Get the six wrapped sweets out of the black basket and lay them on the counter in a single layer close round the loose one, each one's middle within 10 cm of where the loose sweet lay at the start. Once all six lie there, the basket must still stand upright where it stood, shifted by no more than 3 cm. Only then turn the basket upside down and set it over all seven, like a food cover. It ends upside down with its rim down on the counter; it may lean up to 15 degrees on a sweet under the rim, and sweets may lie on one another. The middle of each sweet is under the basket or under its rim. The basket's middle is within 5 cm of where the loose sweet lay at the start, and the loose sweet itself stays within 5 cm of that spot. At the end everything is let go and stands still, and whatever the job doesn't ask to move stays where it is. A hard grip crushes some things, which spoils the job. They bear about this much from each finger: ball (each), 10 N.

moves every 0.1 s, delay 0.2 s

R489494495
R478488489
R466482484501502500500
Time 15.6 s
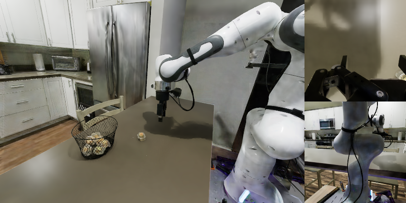C520 R517589413506599488473490404089e605478359

R458478480501503500500
R455476478501504500500
R455476478500505499500
R456476478500505499500
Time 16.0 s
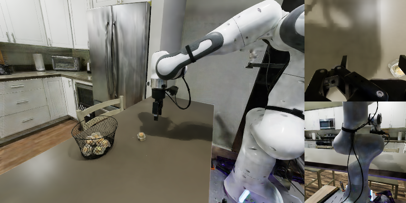C520 R510586410505599490474492404089e604478359

R456476479500505499500
R467483485500504499500
R467483484500505499500
R466482484500505499500
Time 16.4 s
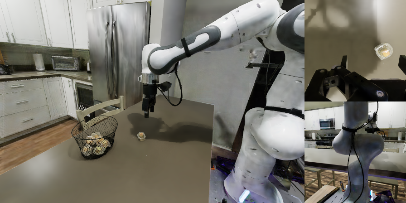C520 R497579403503600492471494404089e599478359

R461478481500505499500
R469482484499504499500
R466484483500504498500
R464486483500505498500
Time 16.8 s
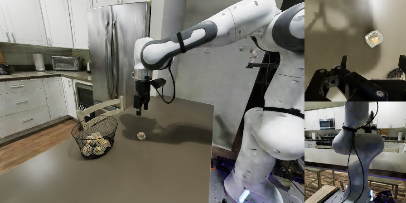C520 R487574399502600494469495405089e595479359

R458485481500505499500
R467489485500504498500
R465492484500504498500
R463495484501504498500
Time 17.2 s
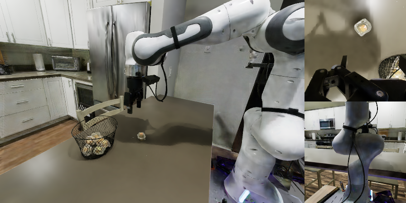C520 R478570394501600495466495406089e589480360

R457496481501505499500
R466497485501504498500
R465498485502504498500
R463498486502504498500
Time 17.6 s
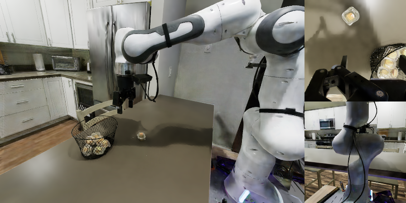C520 R469569389500600495464495407089e583482361

R457497484503505498500
R466498488503504498500
R466498488503504498500
R468499490503503498500
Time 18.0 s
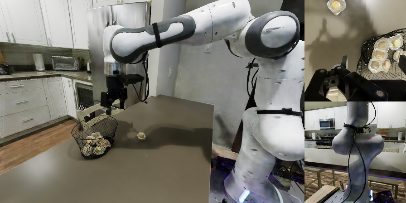C520 R458569383499600496461496408089e575485361

R469497490503503498500
R471497491503503498500
R476498493502503498500
R480498494502503498500
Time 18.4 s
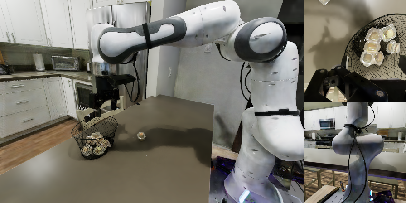C520 R449569379499600497460497409089e568489361

R483498496502503498500
R486497497502503498500
R488497497502503498500
R489497497502502499500
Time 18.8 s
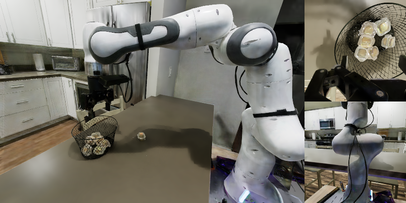C520 R443569376499600498458498409089e563492361

R489498497502502499500
R490498497502502498500
R493498498502502498500
R495498500502502498500
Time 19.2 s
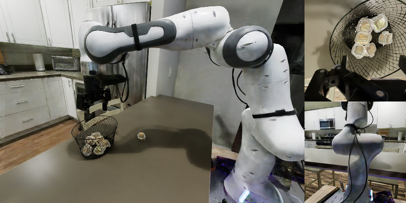C520 R440569375498600498458498409089e560494361

R497498501502502498500
R499498501502502498500
R500498501502502498500
R500498501
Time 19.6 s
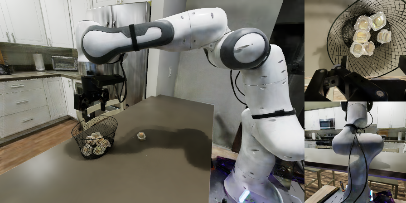C520 R439569375499600498457498410089e559495361

hold
hold
hold
hold
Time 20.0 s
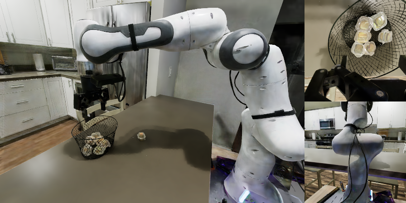C520 R439568375500600500456500410089e558495361

hold
hold
hold
hold
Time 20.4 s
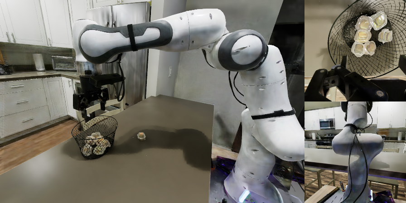C520 R439568375500600500456500410089e558496361

R496512500500499500474
R492525499500498500474
R497535500500497500476
R501539500500496501486
R506537501500495502500
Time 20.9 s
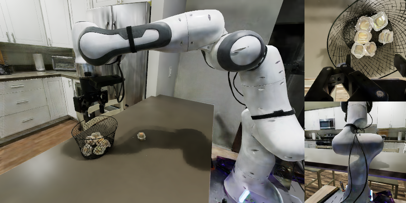C520 R439570375501600500456501410076e557496361

R510530501500495502500
R510521501500495502500
R511515502500495502500
R510511502500496503500
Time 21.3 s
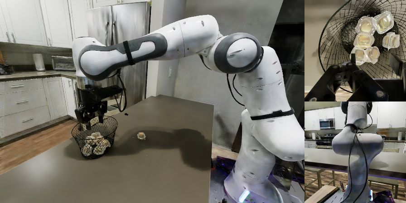C520 R438582375502600500457501410062e555498361

R510509502500496503500
R511508502500496503500
R511507502500496502500
R512507503500496502500
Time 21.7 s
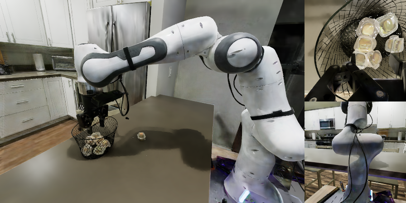C520 R439586374502600500458501409062e556498361

R511506503500497502500
R509503503499497503500
R508501503499497503500
R508498503499497503500
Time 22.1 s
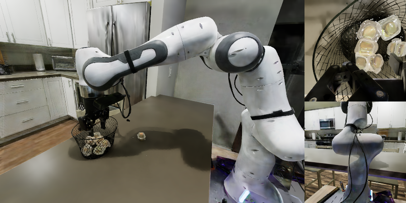C520 R440589374503600500459501409062e556497361

R508498503499497502500
R507497503499497502500
R508498502
R507501501
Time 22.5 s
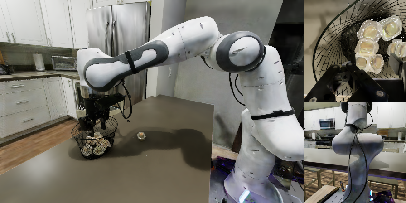C520 R441589374502600501459501409062e557497361

R505503499
R502504497
R500503496
R498501497
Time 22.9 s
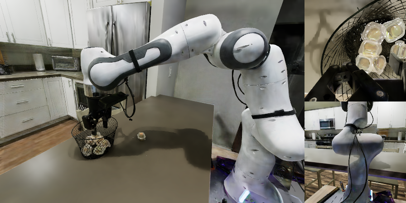C520 R443589376500600501462501408062e559495361

R498500498
R497499499
R497499500
R498499500
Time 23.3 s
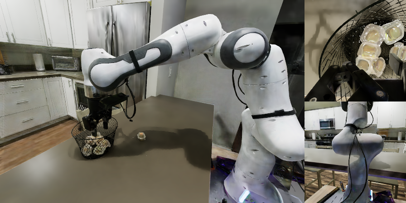C520 R443589375500600500461500408062e559495361

R498499500
R498499500
R498499500
R498500501
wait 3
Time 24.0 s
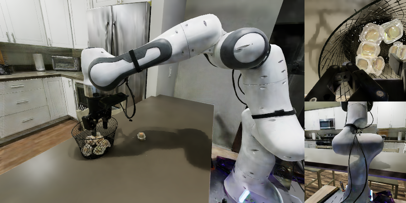C520 R443589375500600500461500408062e559495361

hold
R499512500
R499520500
R499521500
R499522500
R499520500
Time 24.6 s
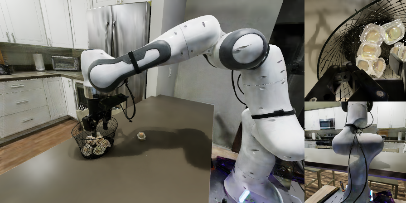C520 R443591375501600499461500408062e558495361

R500518500
R501515500
R501512500
R502511500
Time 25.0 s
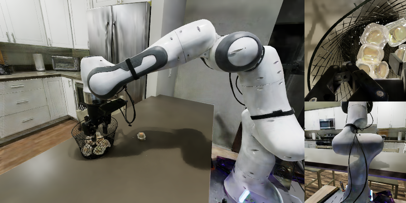C520 R442597375501600499461500408062e556497362

R502511500
R502512500
R502511500
R502508500
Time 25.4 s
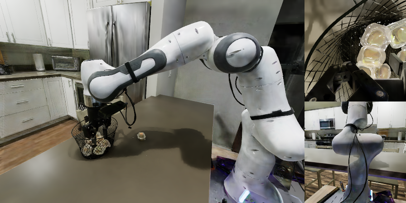C520 R442599375501600499461500408062e556498362

R502505500
R502503500
R502502500
R502502500
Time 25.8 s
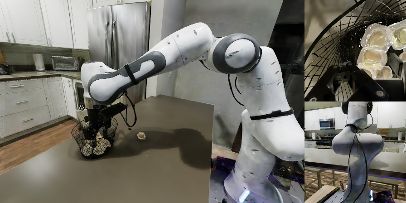C520 R442601375501600499461500408062e555498362

R503501500
R503499501
R502498501
R502497501
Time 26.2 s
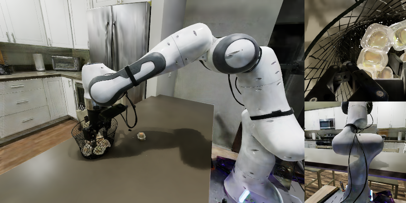C520 R442602375501600499461499408062e555498362

R502497501
R502497501
R502499501
R501500501
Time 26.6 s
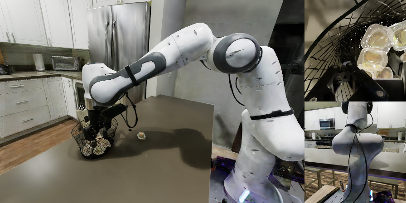C520 R442602375500600499461499408062e555498362

hold
hold
hold
hold
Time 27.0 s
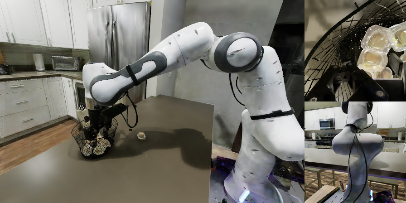C520 R443602375500600499461499408062e556498362

R499500501501500500484
R499500500501500500484
R499500500501500500486
hold
hold
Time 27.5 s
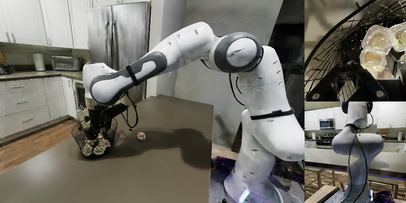C520 R443602375500600499461500408048e556498362

hold
hold
hold
hold
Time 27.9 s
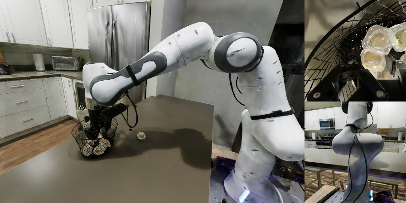C520 R443602375500600500462500408046e556498362

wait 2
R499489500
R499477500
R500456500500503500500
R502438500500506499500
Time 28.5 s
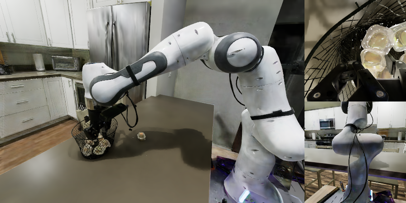C520 R442601375500600500462500408046e556497361

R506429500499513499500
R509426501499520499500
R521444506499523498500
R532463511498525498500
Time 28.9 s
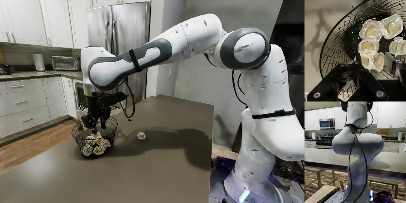C520 R441588376499600501457500410046e559495361

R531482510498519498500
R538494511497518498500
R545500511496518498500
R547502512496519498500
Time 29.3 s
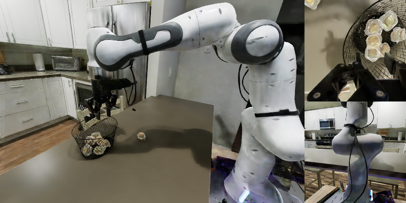C520 R447572381498600503436501423046e567490360

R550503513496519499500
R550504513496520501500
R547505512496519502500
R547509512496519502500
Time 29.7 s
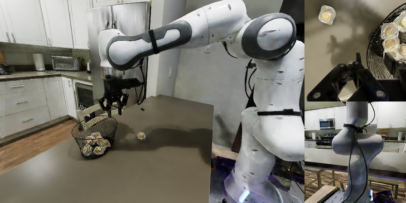C520 R459572387501600503423503436046e574485360

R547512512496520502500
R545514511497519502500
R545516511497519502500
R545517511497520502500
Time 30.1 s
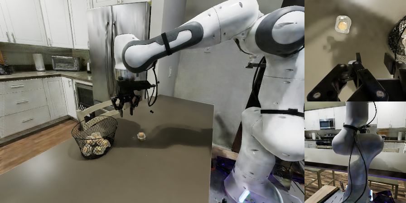C520 R471575393501600503413502451046e583482360

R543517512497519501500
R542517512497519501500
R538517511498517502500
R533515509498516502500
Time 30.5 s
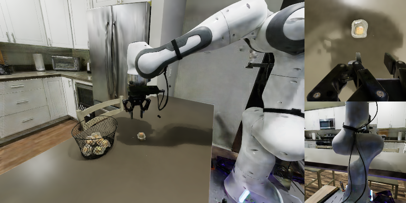C520 R483580399502600502405502469046e591480360

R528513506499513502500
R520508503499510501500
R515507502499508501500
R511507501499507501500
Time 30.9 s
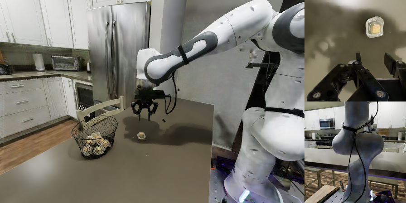C520 R492585403501600501401501483046e596478360

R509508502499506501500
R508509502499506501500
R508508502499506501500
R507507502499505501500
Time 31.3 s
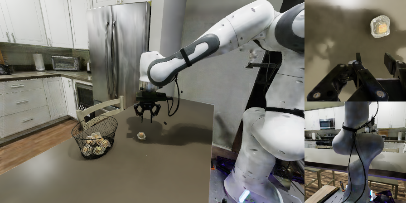C520 R495588403501600500401501489046e598478359

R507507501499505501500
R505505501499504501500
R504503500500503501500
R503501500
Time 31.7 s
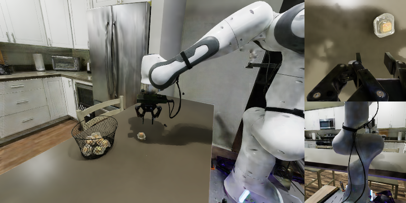C520 R496590404501600500400501494046e598478360

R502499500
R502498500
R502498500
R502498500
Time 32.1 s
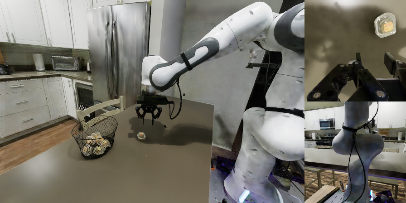C520 R497591404501600501400501495046e598478360

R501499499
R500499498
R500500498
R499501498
